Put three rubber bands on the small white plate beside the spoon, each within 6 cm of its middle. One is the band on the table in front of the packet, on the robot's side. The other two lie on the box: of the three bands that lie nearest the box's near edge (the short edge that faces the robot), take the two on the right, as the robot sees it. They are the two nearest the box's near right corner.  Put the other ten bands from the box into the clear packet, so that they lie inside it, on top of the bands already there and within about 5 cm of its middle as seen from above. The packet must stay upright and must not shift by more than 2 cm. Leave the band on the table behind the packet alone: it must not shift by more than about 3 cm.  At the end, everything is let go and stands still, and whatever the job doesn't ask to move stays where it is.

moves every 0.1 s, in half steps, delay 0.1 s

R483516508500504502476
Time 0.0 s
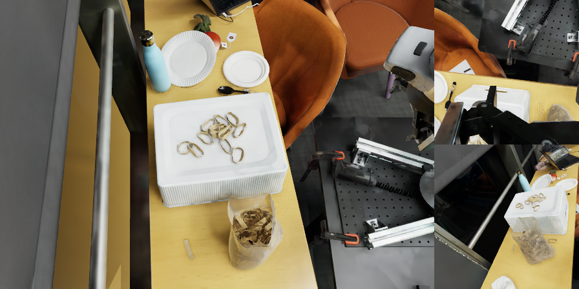C563 R583635334515595525520522405089e691576330

R466532518497508503476
R446550527497514505478
R433562537494520507488
R433564537494520507500
R431564536494520507500
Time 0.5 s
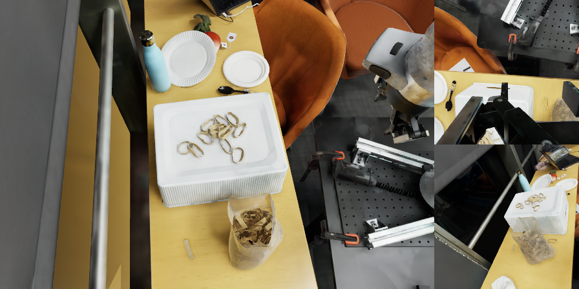C563 R576642337515596523515521403065e686575330

R429562536494520507500
R430560534494520509500
R430562534494522509500
R428562533494522509500
R428560531494522509500
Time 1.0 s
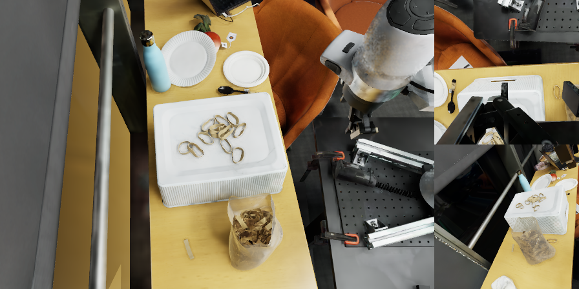C563 R564653344514597518504518402065e675572330

R427560529494522509500
R424558530492522508500
R423554528492522508500
R420554531492522508500
R418556531492522508500
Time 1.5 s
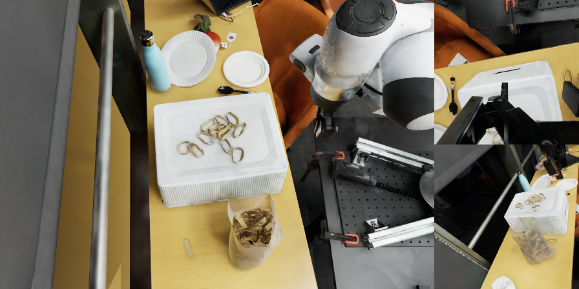C563 R553665351512598514492515401065e663572332

R420554531492522508500
R417556533492522508500
R417556533492524508500
R417556533494522509500
R417556533494522509500
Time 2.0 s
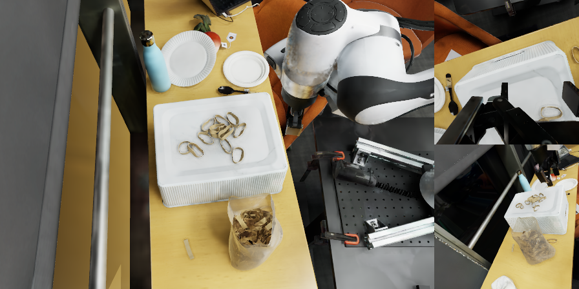C563 R541677357509599509480511403065e649573335

R417558535492522508500
R417556533492522508500
R416556536492522508500
R414558536494522509500
R417556535494522509500
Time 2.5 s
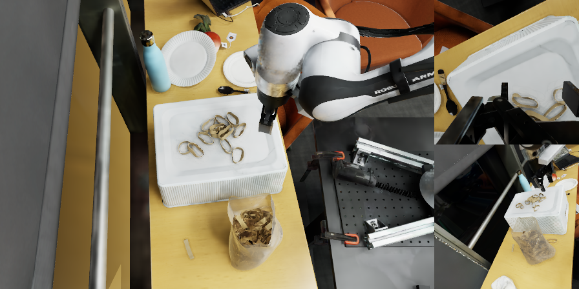C563 R529688363506600505469506405065e635577338

R424552530494520507500
R433546526494518507500
R443536521496516507500
R452528519497514505500
R462516513497512505500
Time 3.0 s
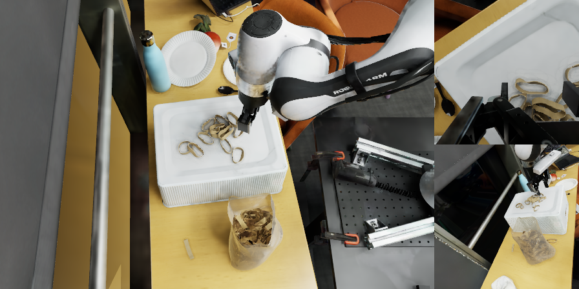C563 R519698368504600502460503408065e624583341

R469514509497510505500
R476514506497510505500
R480516505499510506500
R482516506499510506500
R482516506499508506500
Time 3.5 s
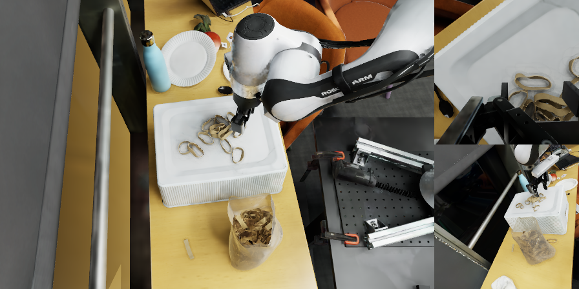C563 R516702369503600500457502410065e620585342

R484518504497508505500
R486512505497508503500
R488508505497506503500
R488502505499506504500
R487498503499506504500
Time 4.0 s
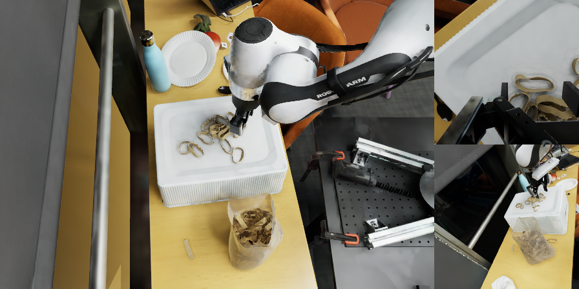C563 R515705369502600500455501411065e619586342

R487496503499506504500
R487496503499504504500
R489498503
R493500502
hold
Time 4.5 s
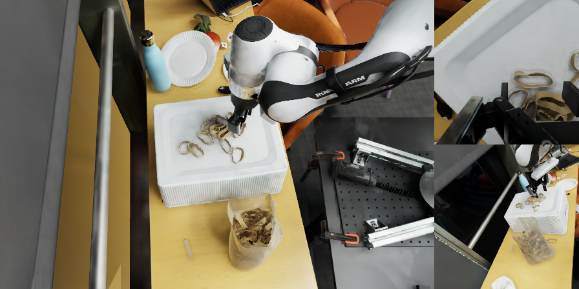C563 R514704370501600499454500411065e618586343

hold
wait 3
R500516498
R499530498
R499538496
R501540496
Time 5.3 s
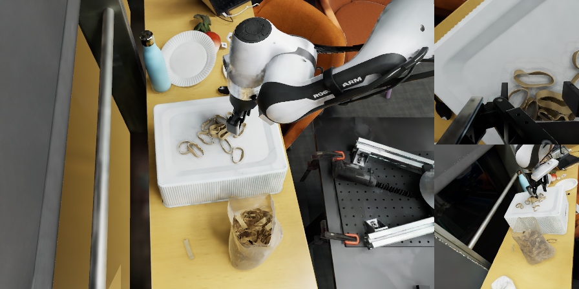C563 R513706370501600499453499412065e617587343

R501534494
R504528493
R504522493
R504520493
R504518491
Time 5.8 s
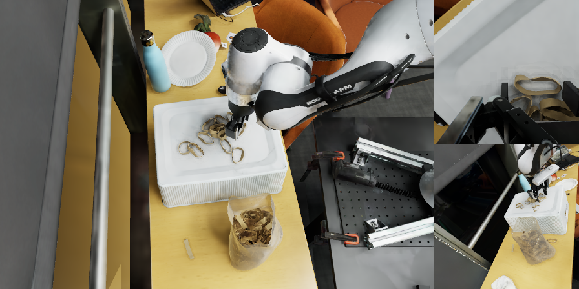C563 R513712370501600499453500412065e614589343

R504518491
R506512491
R506508493
R506502493
R506500493
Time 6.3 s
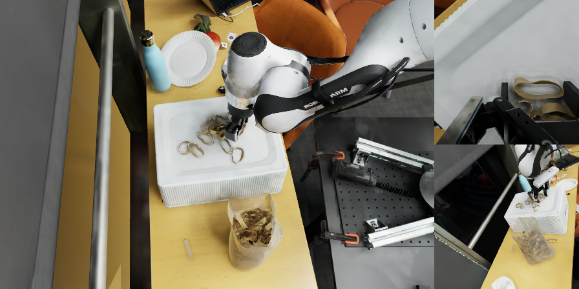C563 R513715370501600499453500412065e613590344

R506500493
R506500493
R506500493
R508500494
R507500496
R507498498
R505496497
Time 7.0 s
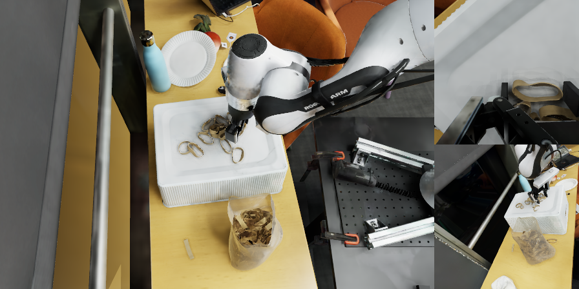C563 R513715369501600499453500412065e613590343

R504494499
R502494499
R502494499
R502496499
hold
hold
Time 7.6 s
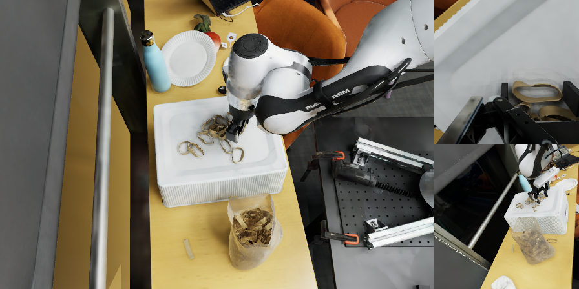C563 R513715369501600499453500412065e614590343

hold
hold
hold
R500500502500500500460
R500500502500500500460
R500500502500500500460
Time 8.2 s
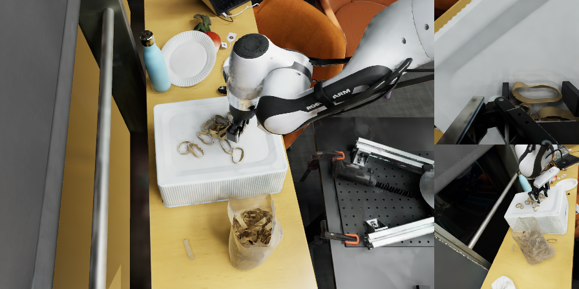C563 R514715369501600499453500412058e614590343

R500498502500500500460
R500478502500500500460
R500456502500500500460
R503438513
R508430525499496498490
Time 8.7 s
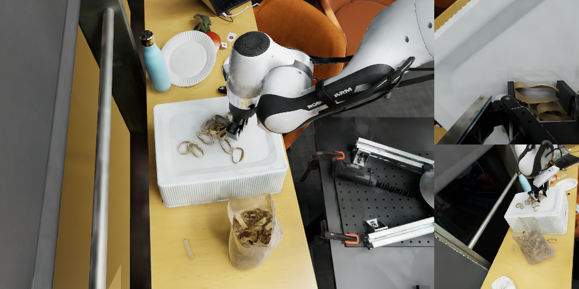C563 R513712369499600499453499412052e615589343

R515442553499486496490
R520460577499476496490
R516480568499478496490
R516492574499474496490
R513498578500472494490
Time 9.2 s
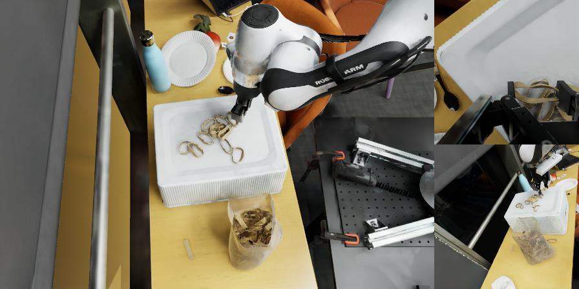C563 R515704379498600500459499409052e620586345

R512498582500470494490
R510498591499468496490
R508502597499466496490
R507504595500468494490
R504508596500468494490
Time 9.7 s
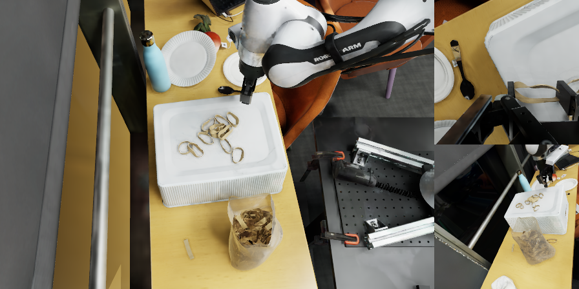C563 R519702394498600500473500404052e621586350

R504508598498466493490
R502508596497468495490
R504508598497468495490
R503508600497468495490
R501508593497468495490
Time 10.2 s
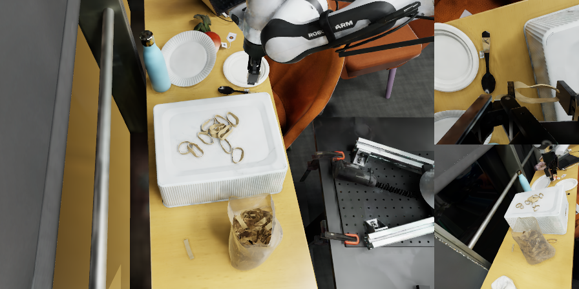C563 R523702411499600500490500401052e620589356

R501508595497468495490
R502508598497466495490
R501508595497468495490
R502510598497468495490
R501510599497466497490
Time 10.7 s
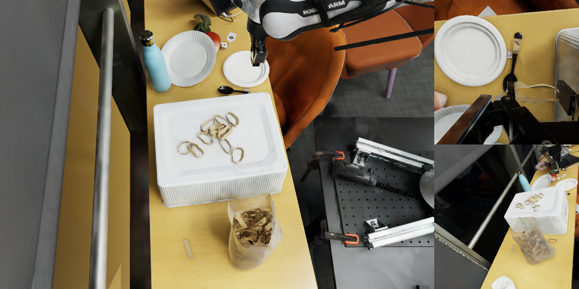C563 R526702428500600501506501400052e618592362

R501510595497468497490
R500514597497466497490
R500518597497464497490
R497520592497466497490
R498536590497462497490
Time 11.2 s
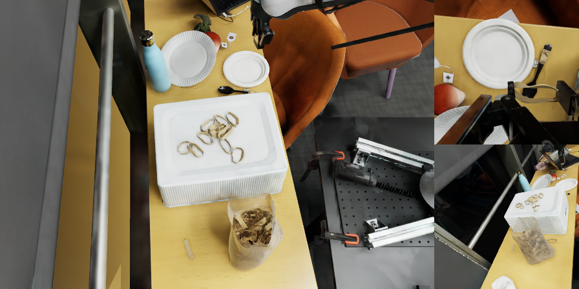C563 R529702445500600501524501403052e617598370

R496550588497458497490
R495550569497464497490
R493568558497464497490
R494580548497462495490
R492578539497464495490
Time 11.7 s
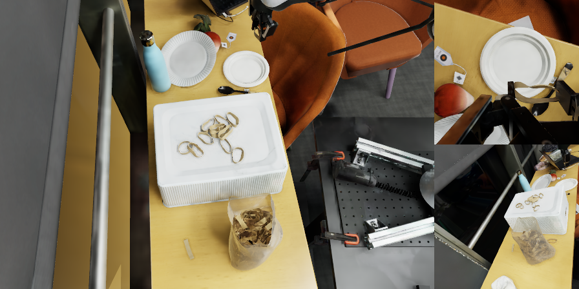C563 R531709457500600500542501409052e615606378

R492588533499464496490
R491596529500464498490
R491598527502466499490
R492602525504466499490
R492604523504466499490
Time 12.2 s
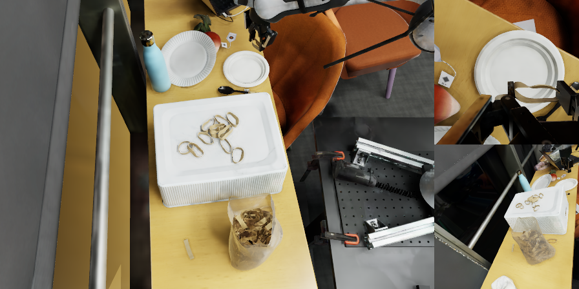C563 R531724459500600498558498418052e612615383

R492598523504468499490
R492588523504472499490
R492576523504476499490
R492566523504480499490
R492556523504482499490
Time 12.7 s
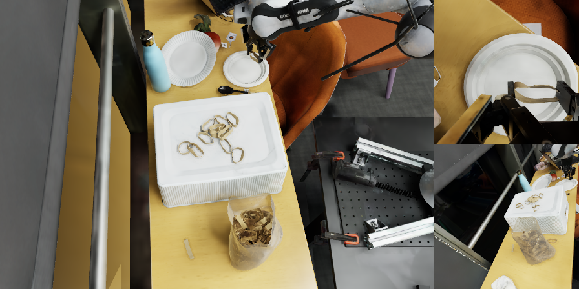C563 R531739459501600498568498427052e610623386

R493542521504484499490
R493536521504488499490
R493534519504490499490
R495534519504490499490
R495536519504490499490
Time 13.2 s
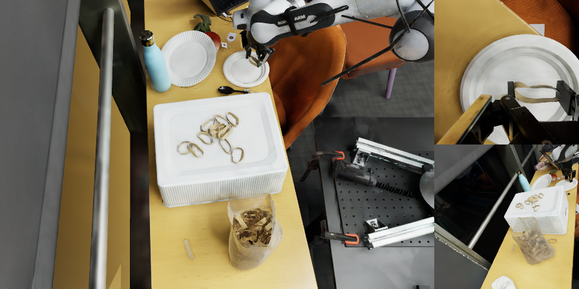C563 R530744460501600498570498429052e609626387

R495536519504490499490
R495538519504492499490
R496532517504492499490
R496526517502492499490
R496520517502492499490
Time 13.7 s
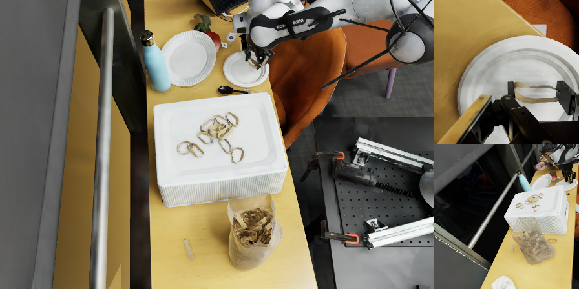C563 R530748460500600498570499429052e609629387

R496516517502492499490
R498516516502492499490
R498516516502492499490
R499516512502492499490
R500512508502494499490
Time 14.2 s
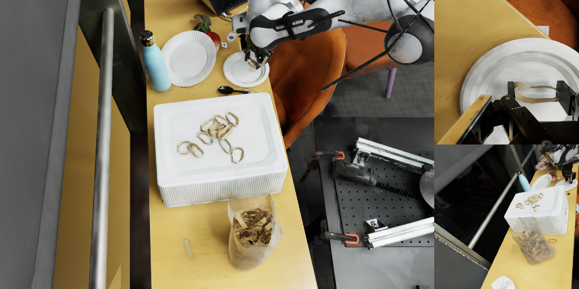C563 R530749461500600499572499430052e609630388

R499506504
hold
R500496500
R500496498
R502496499
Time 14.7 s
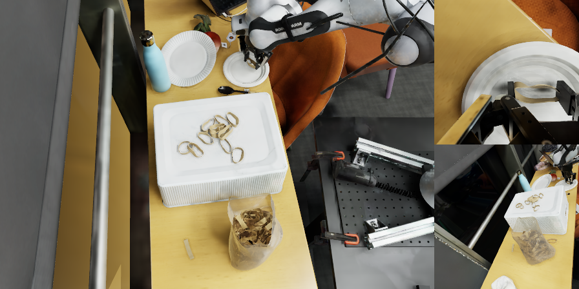C563 R529751462501600500573500432052e608632389

R503498497
R503498497
R503498497
R503498497
R503498497
R503498497
R503498497499500498514
R503498497499500498514
R503474497499500498514
R503452497500500500509
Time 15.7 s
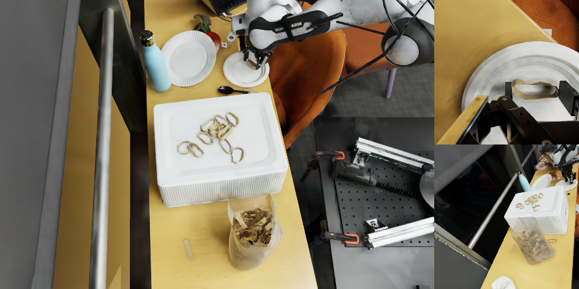C563 R530750462501600500573500432062e608632388

R502414499500502500500
R505384495
R509366490
R512358486497504497500
R513358481497504497500
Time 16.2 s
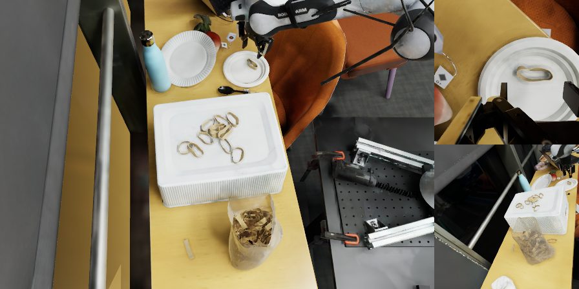C563 R528734464500600501573501432066e610624387

R512362476496506499500
R506378458498508500500
R503392441498508500500
R496420420496508499500
R493442405497508497500
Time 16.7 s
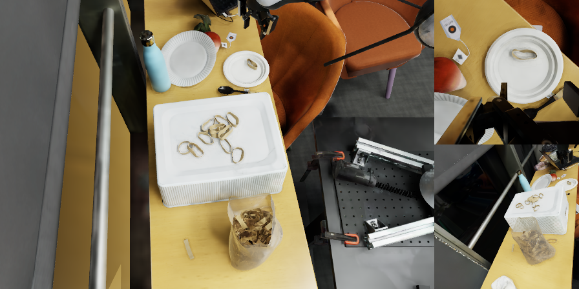C563 R527709461500600501573501432066e614612382

R496464412497508497500
R494480410499508498500
R495490408498510500500
R494494410500510500500
R491494407501508502500
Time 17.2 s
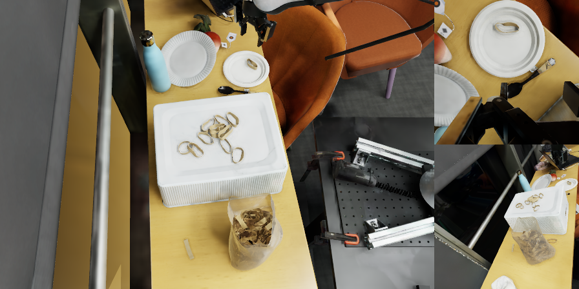C563 R524703445502600499572498431066e615603374

R487494406501508502500
R487496412503508503500
R485496412503508503500
R485496412503510503500
R486496416503510503500
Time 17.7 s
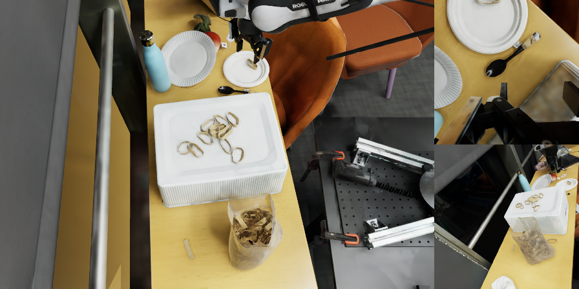C563 R520703427503600498572497430066e615598368

R484496416505508503500
R484496416505508503500
R483496419505508503500
R484496417503508503500
R482494417503508505500
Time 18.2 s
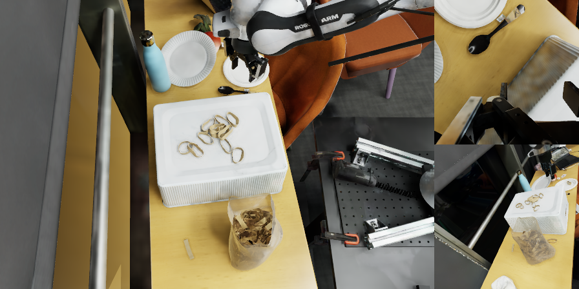C563 R516703410503600498571497429066e616594361

R483494421503508505500
R481496419505510505500
R481496419505510503500
R482496423505508503500
R484502434503508505500
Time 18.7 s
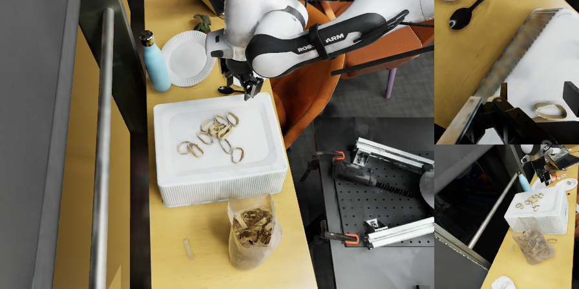C563 R512703393503600499570497428066e615592356

R487506447503508505500
R490508460503508505500
R491508469503508505500
R492504482503508505500
R493506486503508505500
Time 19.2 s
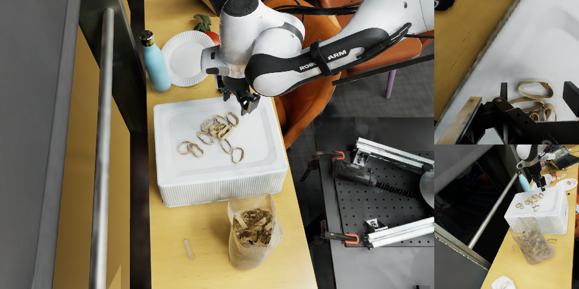C563 R510704383503600498569497428066e615591353

R493508488503508505500
R493510488503508505500
R491510487503506505500
R491512487503506505500
R489512487503506505500
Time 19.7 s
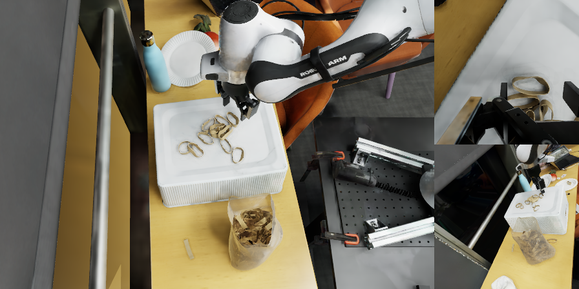C563 R510706380503600498569497428066e614591352

R489510493503508505500
R490508498503508505500
R489506501503508505500
R491504504503506505500
R489504503503506505500
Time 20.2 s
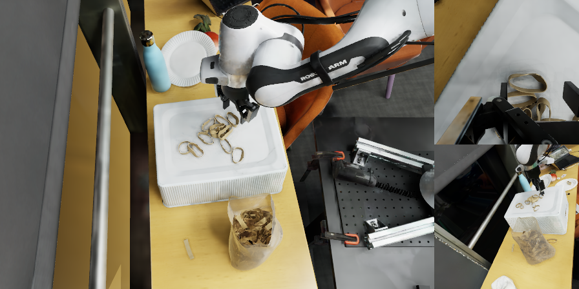C563 R509707378503600499569497427066e614591352

R489504503503506505500
R493504502503506503500
R496504501
hold
hold
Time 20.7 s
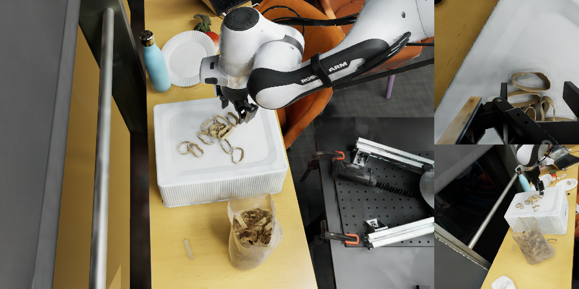C563 R508707378501600500567499425066e614591352

hold
hold
hold
hold
hold
hold
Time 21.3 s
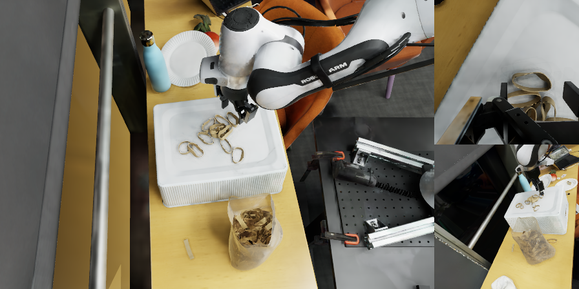C563 R508707379501600500566499425066e614591352

hold
R500512500
R500522500
R500528500
R500530500
R500526500
R500522500
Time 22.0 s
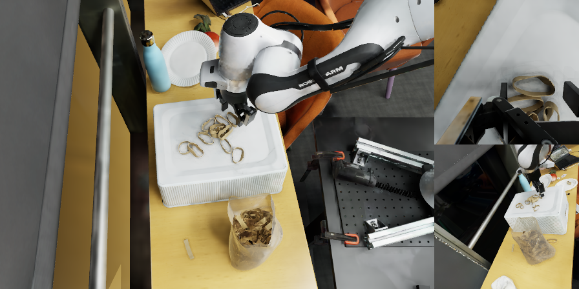C563 R508711379501600500567499425066e613593352

R500518500
R500518500
R502514500
R502508499
R502504499
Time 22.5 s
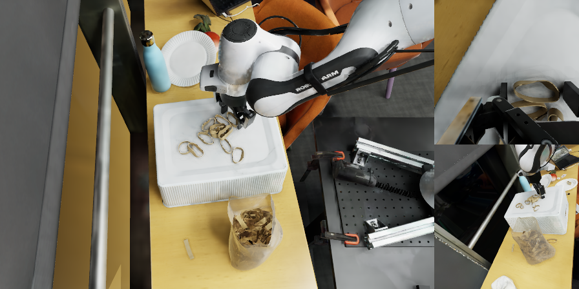C563 R508715379501600500567499425066e611594353

hold
hold
hold
R502498500500500500460
R502498500500500500460
R502498500500500500460
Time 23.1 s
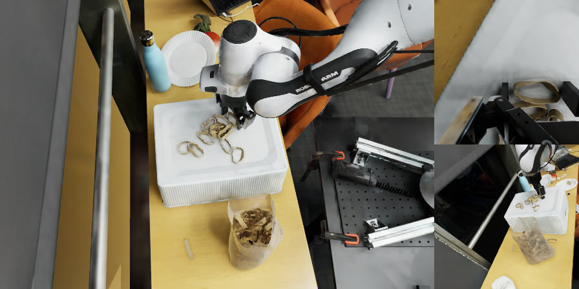C563 R508715378501600500567499425059e611594353

R502498500500500500460
R502476499500500500460
R502454500500500500460
R505436512500500500460
R509424523
